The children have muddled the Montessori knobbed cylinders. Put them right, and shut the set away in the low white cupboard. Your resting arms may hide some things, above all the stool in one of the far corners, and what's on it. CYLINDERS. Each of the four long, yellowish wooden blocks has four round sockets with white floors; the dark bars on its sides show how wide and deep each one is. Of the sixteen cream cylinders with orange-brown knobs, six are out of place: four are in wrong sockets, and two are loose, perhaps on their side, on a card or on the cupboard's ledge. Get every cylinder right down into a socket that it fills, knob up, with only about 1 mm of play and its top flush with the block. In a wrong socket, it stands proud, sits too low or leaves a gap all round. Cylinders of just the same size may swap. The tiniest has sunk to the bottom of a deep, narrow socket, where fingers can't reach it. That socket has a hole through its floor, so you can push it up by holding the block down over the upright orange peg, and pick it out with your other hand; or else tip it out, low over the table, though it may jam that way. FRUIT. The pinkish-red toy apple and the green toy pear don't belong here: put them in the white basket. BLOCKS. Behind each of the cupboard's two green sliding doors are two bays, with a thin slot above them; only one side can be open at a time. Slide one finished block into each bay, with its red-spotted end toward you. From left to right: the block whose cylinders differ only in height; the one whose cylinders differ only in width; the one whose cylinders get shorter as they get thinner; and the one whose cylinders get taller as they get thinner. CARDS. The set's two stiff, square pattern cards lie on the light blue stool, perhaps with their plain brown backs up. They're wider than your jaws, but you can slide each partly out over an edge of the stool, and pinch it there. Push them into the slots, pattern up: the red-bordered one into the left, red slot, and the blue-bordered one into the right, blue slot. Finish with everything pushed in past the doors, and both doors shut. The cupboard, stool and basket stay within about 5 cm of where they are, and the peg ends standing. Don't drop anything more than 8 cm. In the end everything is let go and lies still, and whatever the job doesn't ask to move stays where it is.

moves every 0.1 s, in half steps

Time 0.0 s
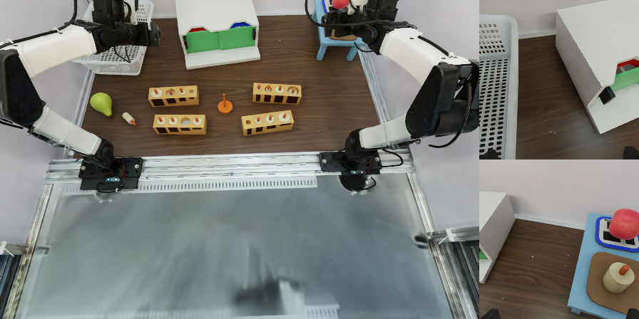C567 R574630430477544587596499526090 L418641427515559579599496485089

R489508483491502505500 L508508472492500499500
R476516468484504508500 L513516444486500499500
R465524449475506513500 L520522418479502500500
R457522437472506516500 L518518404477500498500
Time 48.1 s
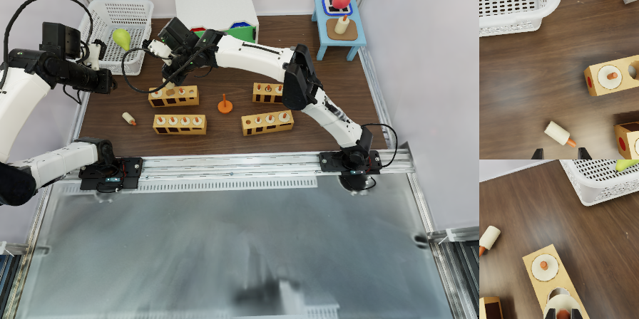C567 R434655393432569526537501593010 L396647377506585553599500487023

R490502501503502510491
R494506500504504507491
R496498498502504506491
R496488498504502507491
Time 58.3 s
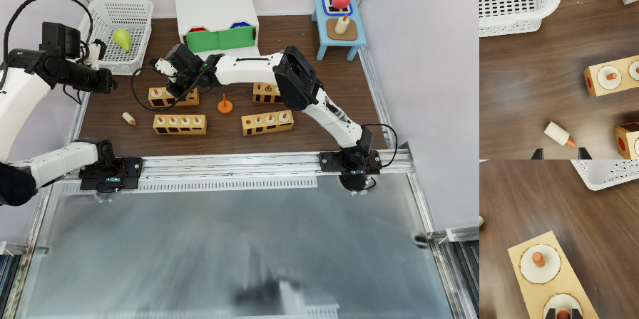C567 R432671393430566528538501592010 L396647377507585553599500487023

hold
R500494500
R500496500
R500494500
R500496500
R500496500
R500494500
R500496500
R500496500
R500496500
R500496500
R500496500500500500515
R500496500500500500515
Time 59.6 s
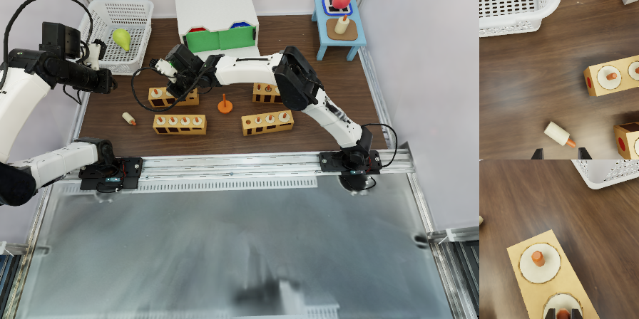C567 R432672393430566528538501592016 L396647377507585553599500487023

R500496500500500500514
R500496500
R500496500
R500496500
R500462500
R500430500
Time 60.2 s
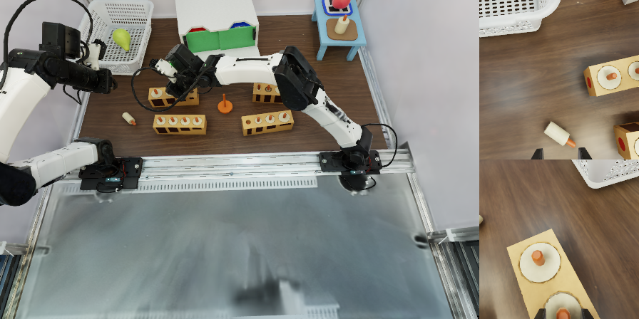C567 R432671393431566528538501592023 L396647377507585553599500487023

R516394507500502500500
R533370514500504500500
R561364520499506496500
R576346525499508498500
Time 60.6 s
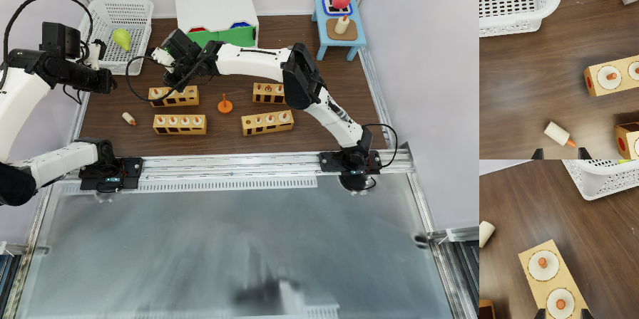C567 R435659393432568528539501592023 L396647377507585553599500487023

R563368525501508502500
R577376532501510502500
R587390532500512500500
R599418531497512497500
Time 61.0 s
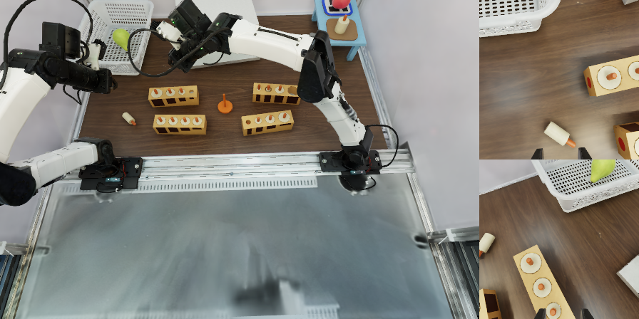C567 R443643397432566531543501590023 L396647377507585553599500487023

R609436537497514497500
R609456537498516494500
R575474524497510497500
R570488522497510497500
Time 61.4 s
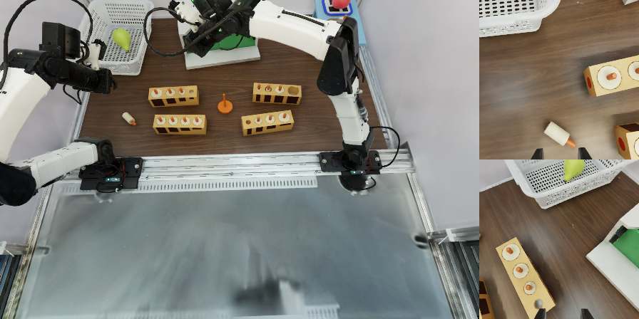C567 R458634404436567536550501587023 L396647377507585553599500487023

R576498522497510497500
R593498529497514497500
R570480527503512503500
R568468532504512507500
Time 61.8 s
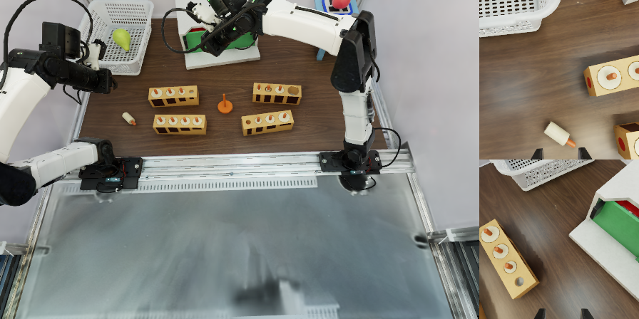C567 R470637407441571538556501583023 L396647377507585553599500487023

R567470530504512507500
R584482534503514503500
R567484530503512503500
R567482530504512505500
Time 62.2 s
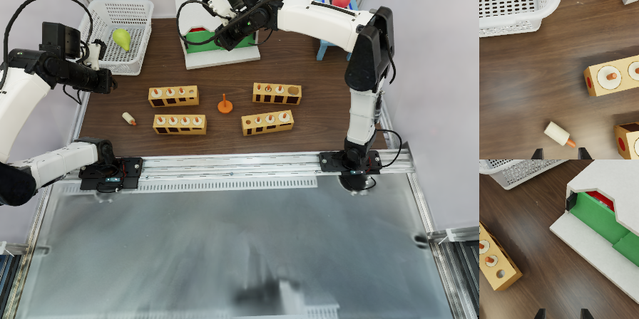C567 R480636411444571542561501579023 L396647377507585553599500487023

R567482527504512505500
R583488530503516503500
R567484527503514503500
R570482530503514503500
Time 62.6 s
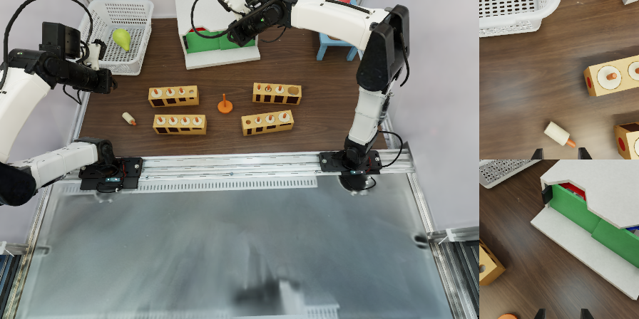C567 R491635416447571547567501574023 L396647377507585553599500487023

R570486527503514503500
R588494530501518502500
R572494526501514502500
R569488526503514503500
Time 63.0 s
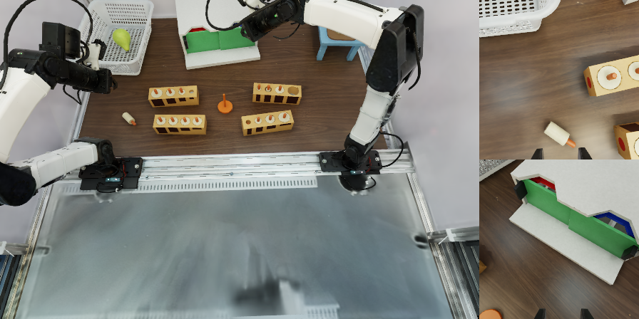C567 R502635421452571551573501568023 L396647377507585553599500487023

R567488524503514503500
R584496529500518500500
R570494525500514500500
R572494523501516502500
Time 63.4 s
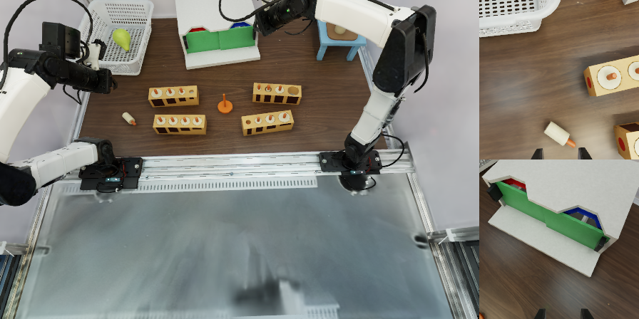C567 R512634426456571555579501562023 L396647377507585553599500487023

R574498519500516500500
R587502523497518500500
R570496522500516500500
R572498521500516500505
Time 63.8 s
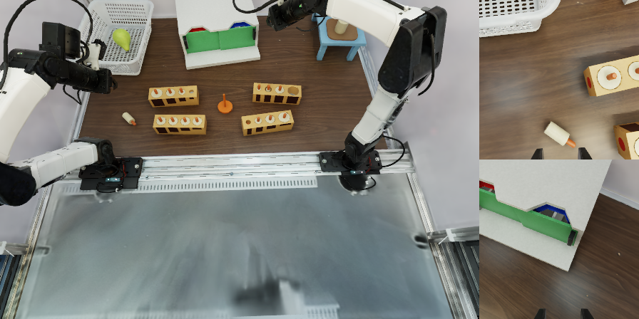C567 R523633430461571559584501554024 L396647377507585553599500487023

R573504515497516500505
R586504522496520498500
R572502518497516500500
R573502515497516500500
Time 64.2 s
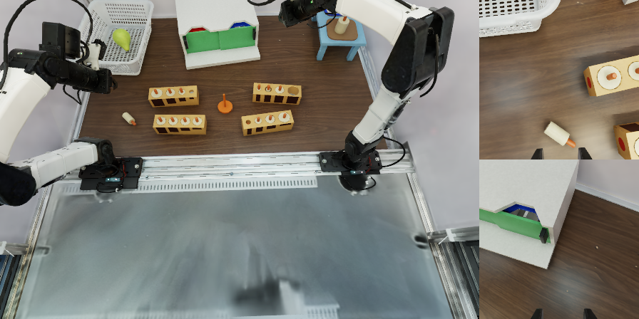C567 R534633435467571562589501546027 L396647377507585553599500487023

R573504512496516498500
R586504519496520498500
R571506513496516498500
R573504512496516498500
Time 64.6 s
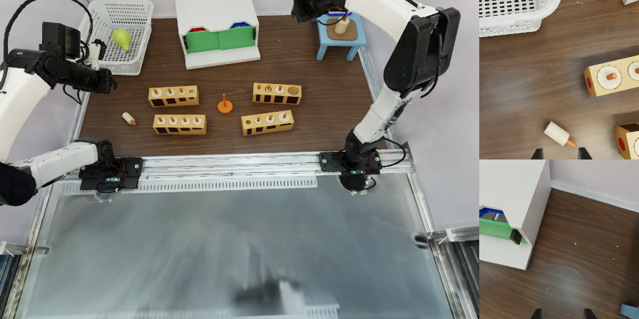C567 R545633439473571565593501537027 L396647377507585553599500487023

R571504513494516500500
R586504519494520500500
R573502515496516498500
R568500516497516500500
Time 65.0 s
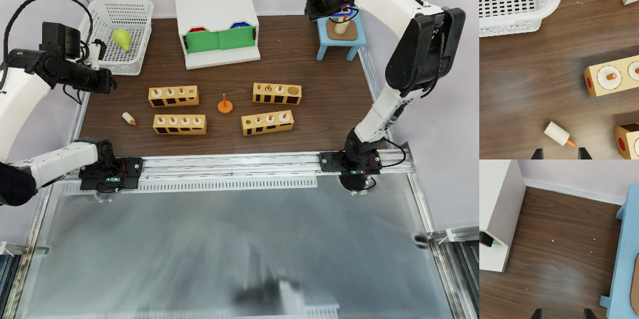C567 R556634442480573566596501528027 L396647377507585553599500487023

R566498520497516500500
R580498527497520500500
R567498524497516500500
R567508527496516501500
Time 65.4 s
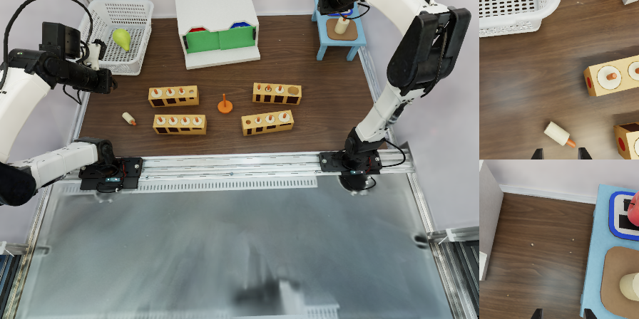C567 R567632445486572568598501519027 L396647377507585553599500487023

R566520528494516500500
R579524533493518501500
R566520526494516500500
R563520525496514501500
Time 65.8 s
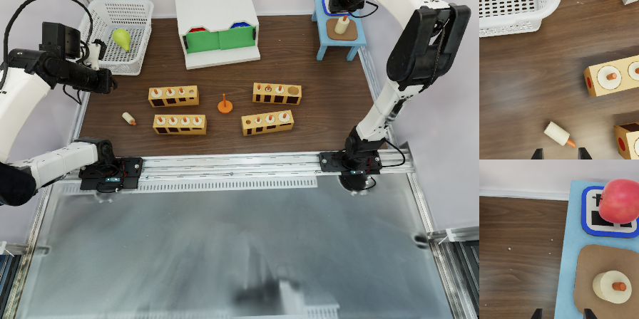C567 R578635449493573568600501510027 L396647377507585553599500487023

R555520525496512501500
R557522528496512501500
R557522528496514501500
R542518522497510500500
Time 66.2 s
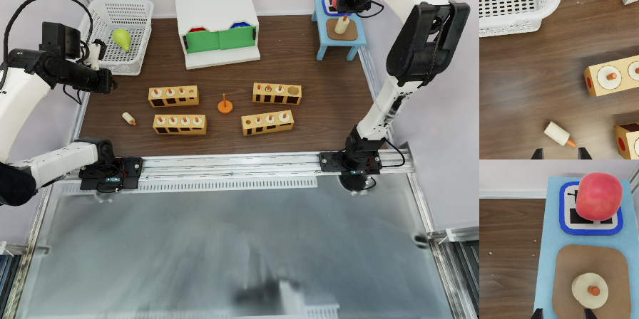C567 R585638452497575566600501503027 L396647377507585553599500487023

R531512518498506501500
R527510517500506500500
R528510518
R525512518
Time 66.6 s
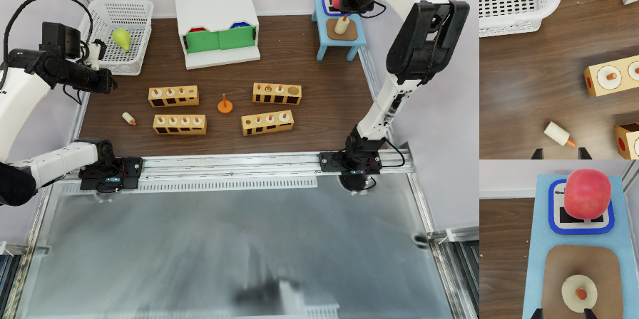C567 R589639452499576565600501500027 L396647377507585553599500487023

R524510519500504500500
R522508520
R524506519501504502500
R520506517
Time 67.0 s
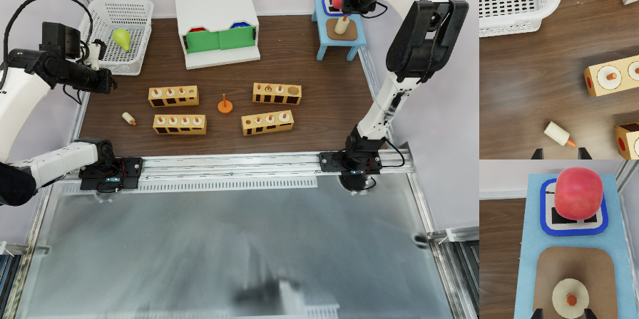C567 R592641454500576565600501498027 L396647377507585553599500487023

R514506514
R509502514
R506502513
R506500513
R506500513
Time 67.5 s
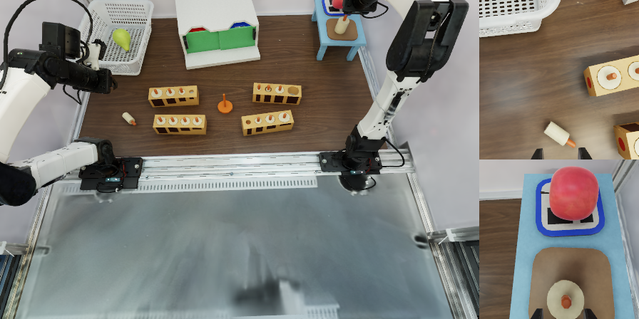C567 R593641454501576565600501497027 L396647377507585553599500487023

R506502510
R502502506
hold
hold
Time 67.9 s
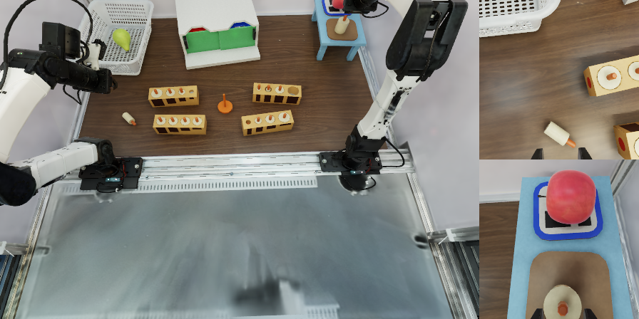C567 R593641455501575566600501497027 L396647377507585553599500487023

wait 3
R500516500
R501526502
R501536502
R503542497
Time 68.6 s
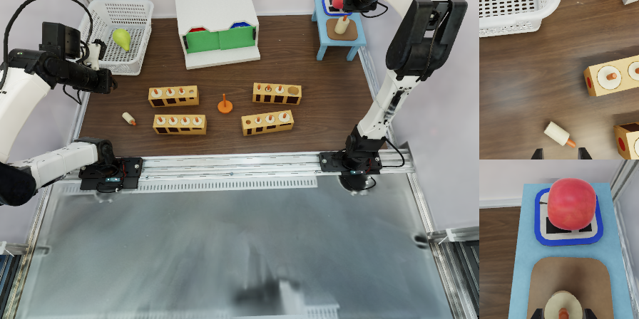C567 R593641457501574568600502497027 L396647377507585553599500487023

R502548493494500500500
R501546492494500500500
R502544490
R502544490
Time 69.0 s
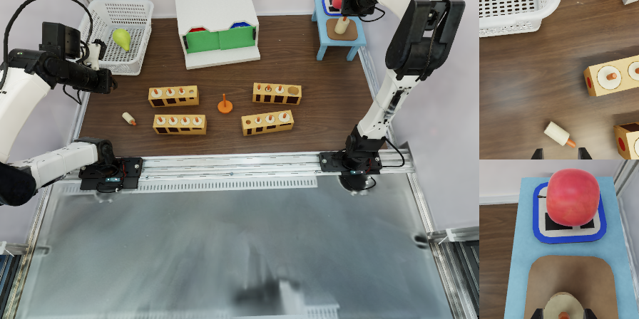C567 R593645457501574568600502497027 L396647377507585553599500487023

R502542490
R502542490
R502536490494502500500
R502532490494502500500
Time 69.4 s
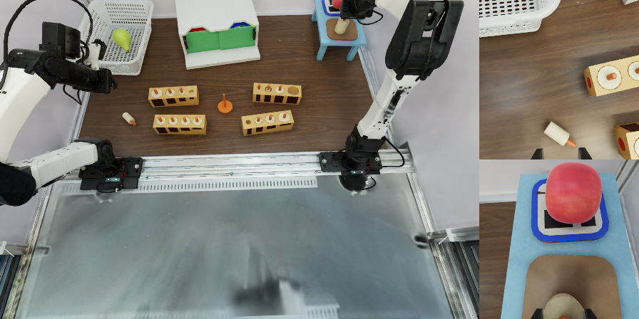C567 R593647457501574568600502497027 L396647377507585553599500487023

R501528489494500500500
R501526489493500498500
R501528486492500499500
R501528486492502499500
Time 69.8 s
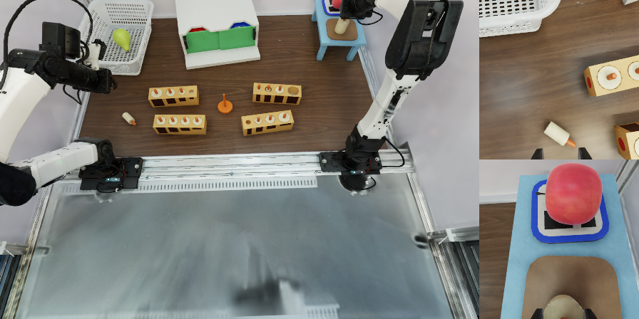C567 R593647458501573568600502497027 L396647377507585553599500487023

R501526486492500499500
R501520489
R500510494
R500504497
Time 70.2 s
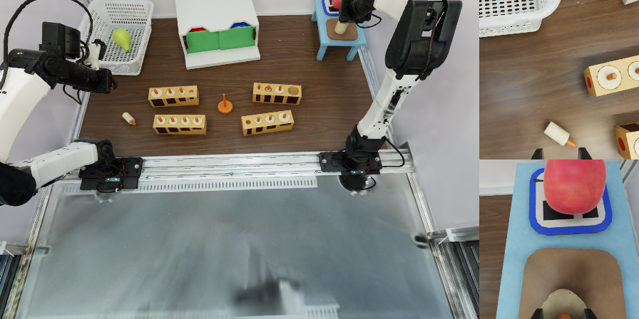C567 R593650456501575566600502497027 L396647377507585553599500487023

hold
hold
R500502497500500500473
R500502497500500500473
R500500497500500500484
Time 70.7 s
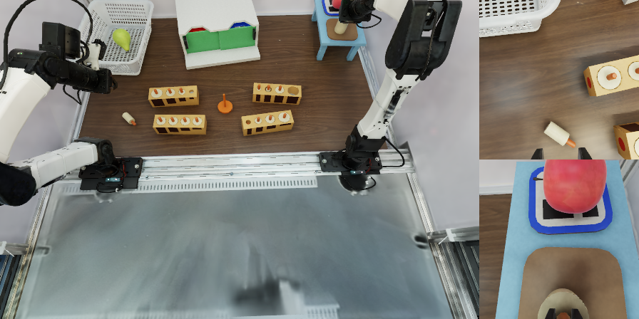C567 R593650456501575566600502497010 L396647377507585553599500487023

R499500498500500500491
R499500498500500500491
R499500498500500500491
R499484498
R499468498
R500448500
R500430500
R500432503
